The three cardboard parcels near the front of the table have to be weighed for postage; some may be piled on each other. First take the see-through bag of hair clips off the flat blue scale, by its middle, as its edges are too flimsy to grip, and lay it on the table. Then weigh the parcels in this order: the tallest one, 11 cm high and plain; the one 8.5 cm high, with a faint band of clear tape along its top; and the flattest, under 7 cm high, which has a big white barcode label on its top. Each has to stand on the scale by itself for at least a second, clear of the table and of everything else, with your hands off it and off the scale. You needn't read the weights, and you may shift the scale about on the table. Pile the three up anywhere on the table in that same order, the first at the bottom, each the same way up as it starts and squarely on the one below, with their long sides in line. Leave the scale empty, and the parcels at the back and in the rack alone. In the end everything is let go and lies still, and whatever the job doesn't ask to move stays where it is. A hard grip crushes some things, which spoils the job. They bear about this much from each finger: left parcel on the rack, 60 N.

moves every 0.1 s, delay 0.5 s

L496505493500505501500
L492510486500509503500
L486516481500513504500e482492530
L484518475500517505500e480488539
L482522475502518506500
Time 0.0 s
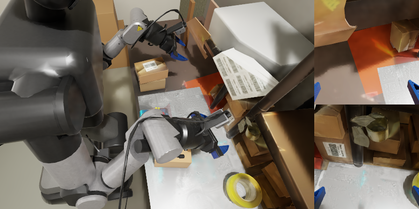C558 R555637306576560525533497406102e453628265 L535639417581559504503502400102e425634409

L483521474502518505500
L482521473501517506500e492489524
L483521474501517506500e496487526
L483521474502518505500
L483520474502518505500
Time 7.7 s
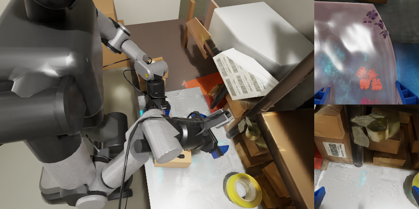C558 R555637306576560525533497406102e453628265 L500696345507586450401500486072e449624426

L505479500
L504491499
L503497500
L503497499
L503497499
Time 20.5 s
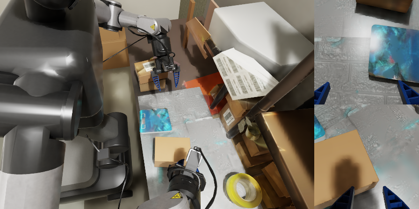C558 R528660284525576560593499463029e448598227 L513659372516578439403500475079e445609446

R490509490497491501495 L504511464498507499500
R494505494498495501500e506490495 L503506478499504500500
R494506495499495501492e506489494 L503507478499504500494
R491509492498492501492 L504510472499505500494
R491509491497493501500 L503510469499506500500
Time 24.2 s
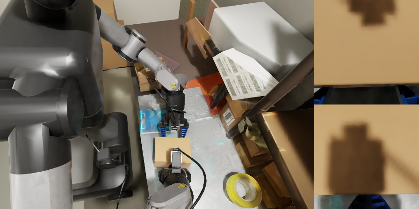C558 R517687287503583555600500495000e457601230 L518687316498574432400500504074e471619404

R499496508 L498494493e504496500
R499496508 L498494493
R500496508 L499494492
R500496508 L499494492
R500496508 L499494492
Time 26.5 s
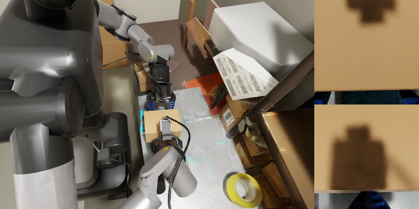C558 R506672316494578562600501509000e460603232 L503671345506580441400500490074e457612436

R491510525504497501500 L490510512500498500500
R493518521503498501500 L492517508499498500500
R495517516503499501500 L495518503
R497513510 L498515497
R500505500 L499507500
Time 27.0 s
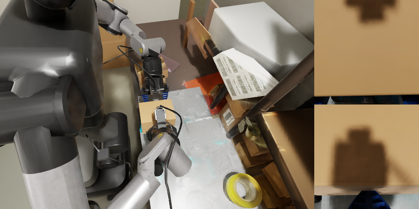C558 R500674331490575565599500516000e462610238 L496674359509583446401500484074e447610444

R500499494 L497501506
R502491486 L496491514
R505486479 L496483518
R505481478 L497478517
R505479479 L497476517
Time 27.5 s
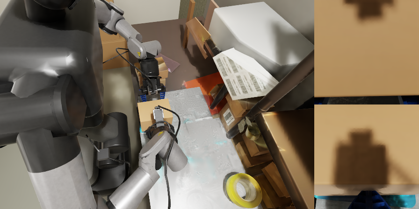C558 R499682334488574566598500518000e462614242 L494682363510584446402500482074e442610446

R504488487 L498485510e493493506
R502497495 L499496503e495501500
hold
hold
hold
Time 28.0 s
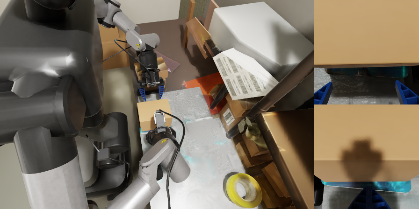C558 R500674326487573567598501517000e461609237 L493673371510583445402500482074e438605451

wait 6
R499500500501500495500 L499500500501500495500
R498500500501500491500 L498501500502500491500
R495501500502500490500 L494501500502500490500
R495500500502500489500 L494501500502500490500
R495501499502501489500 L493502499502501490500
R495500500503501489500 L494502499502501489500
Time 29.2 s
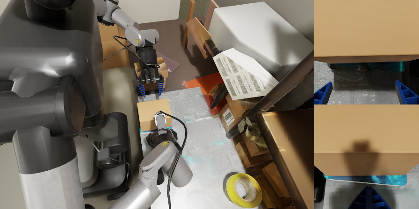C558 R501673325490573568598497518000e458607235 L493672371513583446402504482074e435603453

R494501500502501489500 L493502499501500489500
R494501500502501489500 L493503500501500489500
R496506507503501490500 L497509496502500490500
R499512512502501491500 L501514491502500491500
R500516518502501496500 L505519487500500496500
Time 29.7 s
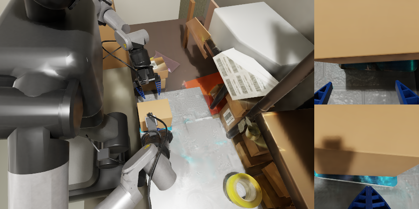C558 R500673324505571570596476517000e448606233 L492672371530581449405525484074e426604453

R501518521 L507522487
R503511515 L507513492
R501505513 L505506492
R500504513 L505506490
R498501513 L503503490
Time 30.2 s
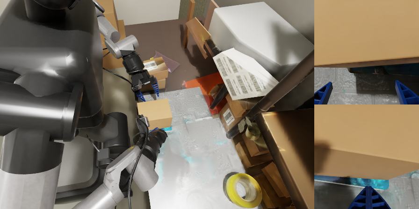C558 R499677327518568572590460516000e438607234 L492676368543576450410541485074e417608449

R499498509 L501500493
R499497507 L501498495
R499497508 L501497493
R499485508 L500485493
R499472507 L499472493
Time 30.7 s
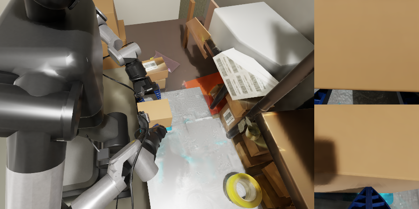C558 R499681334518567572590460515000e439614240 L494681363543576450410541485074e419615444

R500477507 L501478493
R500489507 L500490493
R498495507 L499495493
R499495507 L499496493
R499495507 L499496493
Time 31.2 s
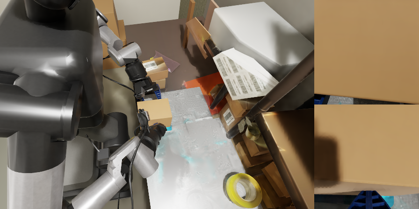C558 R499679335518568571591461515000e439614241 L495679363542577452410541485074e420616443

R499495507 L499496493
R499495507 L499496493
R499495507 L499496493
R513491506502499499500 L513492493
R528487506 L527488493498500500500
R526488506 L525488493
R525489506 L524489493
R529489506502498501500 L529491493498499500500
R537488506 L537488493
R523492505 L522490493
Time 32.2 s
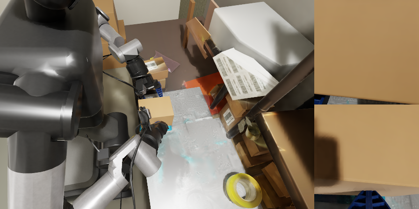C558 R504674335518568571590460516000e443614240 L500675363542577452410540485074e424615444

R522493506 L522492493
R528494506 L529495493
R537493506501499499500 L537493493
R523494507 L522494494
R523497507 L522497494498499499500
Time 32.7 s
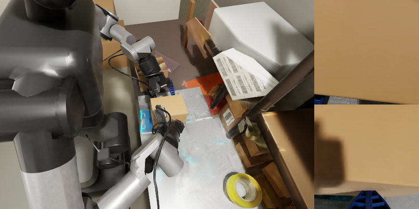C558 R519671335517568571590460517000e456615242 L513671363544577453410541483074e437616442

R528501507 L528502494
R535502506502499500500 L535502493
R521500507 L521500494
R518508507 L518507494
R521517507 L521518494499500500500
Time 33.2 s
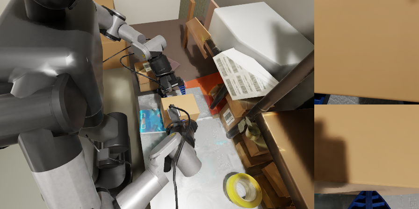C558 R532671334516568571590460518000e467614245 L526671363544577453410541482074e446616439

R520515507502499500500 L520516494
R511518507 L512518494
R506524507 L507524494
R501522507 L502522494
R500516507 L500515494
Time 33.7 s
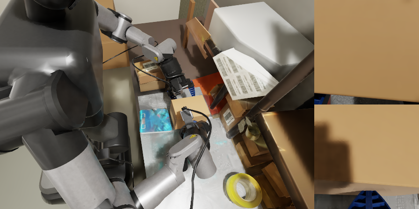C558 R545676334516568572589459519000e475615251 L540676363545576453411541482074e454616434

R500506498 L497505503e494504499
R500499489 L494499512e490500508
R499485474 L487483520
R496474464 L481470526
R495470464 L480465523
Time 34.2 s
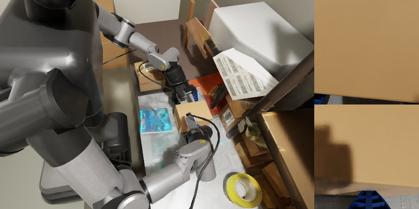C558 R549687334516567572589459519000e478617256 L544687362545576453411542482074e456618430

R494471467 L480468522
R496484481 L488482513
R500496493e497501499 L497495505
Re499504504
hold
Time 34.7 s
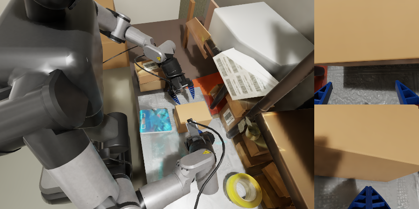C558 R547678322515566573589459519000e476614251 L536677371545576452411541481074e450616437

hold
hold
R495495507500500502500 L495489507499499502500
R491490513500499503500 L491478514
R487488520500498503500 L487477521499500502500
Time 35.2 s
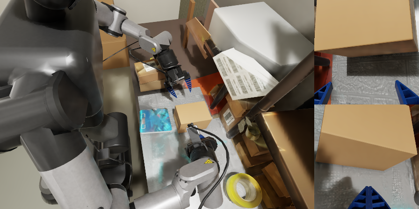C558 R547673317515567573589459519000e473612246 L534672374545575452411541482074e446611444

R485490523500498503500 L482483525498500504500
R483491526501497503500 L481485528498499504500
R489494517500498502500 L488491517
R489495517500498503500 L488493517499500502500
R485494523501498504500 L482491523497500503500
R482493528501498504500 L481490531498499504500
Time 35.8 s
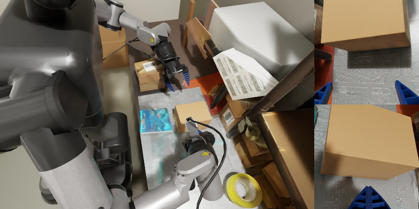C558 R543670323512567573591463519000e474612246 L529664380542576451409537480074e443606448

R488496518500498503500 L487495519499499503500
R488496519501498503500 L487496518499499503500
R485495524501498504500 L481494523497500504500
R481494529501497504500 L480493531498499504500e478486507
R489495518 L488497521499498503500e485494503
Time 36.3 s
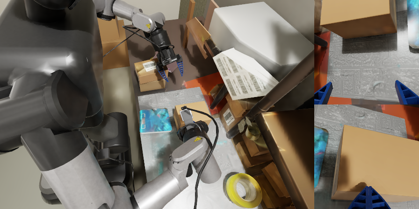C558 R535667335505567574593470521000e475613248 L520658394538576448407531478074e434596456

R488496519500498503500 L487497520498498503500
R484496524500499504500 L482496525498499503500
R480494530501498504500e503508517 L479497532498499504500
R488496519501498503500 L486498520498499503500
R488496519501498503500 L487499521499498504500
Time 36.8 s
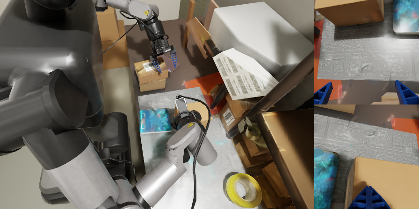C558 R528665345499566575594475524000e477615252 L512655404534577446406525476074e426589460

R485496523500499504500 L482498526498499504500
R480495529501498505500 L480498532498498504500
R488496519501498503500 L487499521498498503500
R488497519500498503500 L486500521498499503500e492502498
R485497524500499504500 L481500526498499504500e491502498
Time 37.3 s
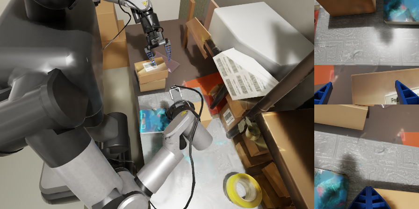C558 R522664355493566575595482525000e478617257 L505653414530576443405519475074e420584462

R480495530501498504500 L480500531497498505500
R488497518501498503500 L488500519498499503500
R488497518501498503500 L488502520498498502500
R486498522500499504500e507500512 L482503524498499503500
R483496525500499504500e507500514 L482505526498498504500
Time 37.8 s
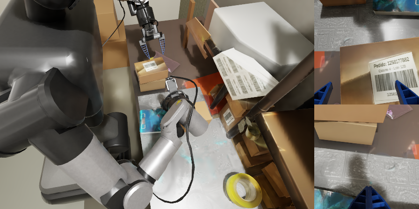C558 R513662367486565575596489527000e480619264 L495652428526575440404512473074e415581462

R488498518500499503500 L487503519498498503500
R491498514 L491506515e503494502
R493499511500499502500 L493508511499499501500e505494502
R494498509 L492509510499499502500
R496499507 L495507507
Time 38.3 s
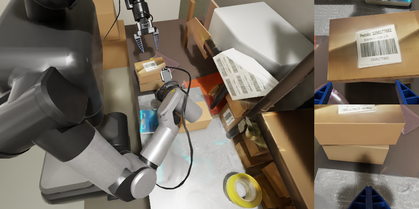C558 R506661378480563575596496528000e482620271 L487652439522574437404505472074e413581461

R497499506 L497506505499500501500
R497499505500500501500 L497505505e506496502
R497499504 L497504505e505493502
R497499504 L496505505
R497499505500499501500 L497505504500499501500
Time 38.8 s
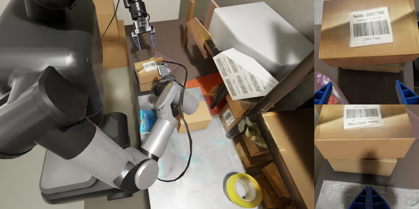C558 R503660383478562575596499529000e483621275 L483655445522573436405502470074e414580462

R498499505e505497501 L498504504
R499500502e504497498 L498502502
Le504496501
Le504496501
hold
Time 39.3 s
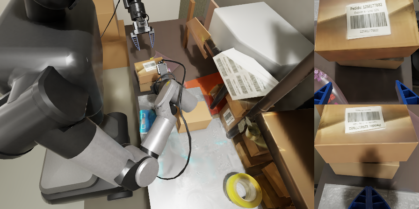C558 R501660385477562575595500530000e483621277 L482658447521573435405501470074e415579462

hold
hold
R498507510 L503509493
R495514520 L506518485
R491519526 L506523479
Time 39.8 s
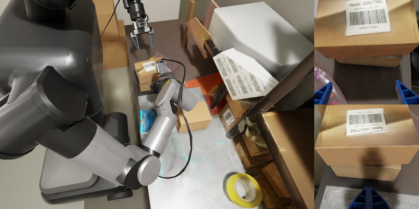C558 R500660386476562575595500530000e484620277 L481658447521573435405501470074e416579462

R491521528 L507525478
R492520526 L506523479
R492517523e505497518 L506520481
R496509513e508494508 L503511490
R496505509 L503505491
R497504511 L504504489
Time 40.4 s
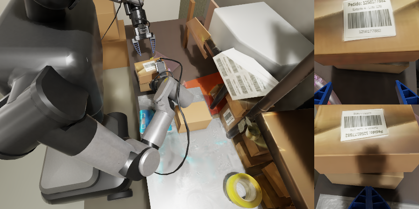C558 R499667395477562575595500530000e484621284 L484667441521573436405501470074e417584461

R496502512 L503502489
R497499508e509493504 L501499493
R498497506e511492501 L501498495
R497497506 L500497492
R497485506 L500485492
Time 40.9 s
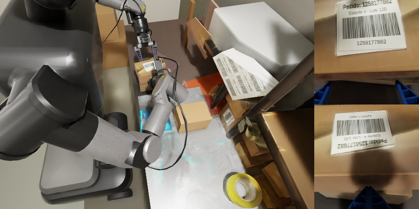C558 R496672402476562575595500530000e485620290 L486672435521573435405501470074e418588460

R497472505 L500473492
R497475506503498499500e510492498 L501480493
R498486507503498499500e507495500 L501493494
R497494506 L500498493
R497494506 L500498493
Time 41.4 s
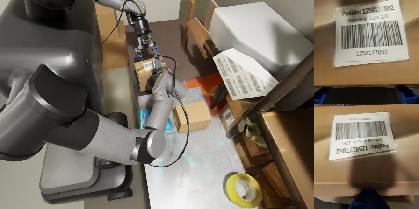C558 R496672404476564574596501529000e488618291 L486671433521575437405501469074e417587460

R497494506 L500498493
R497494506 L500498493
R497494506 L500498493
R497494506 L500498493
R499492491 L501496478497499500500
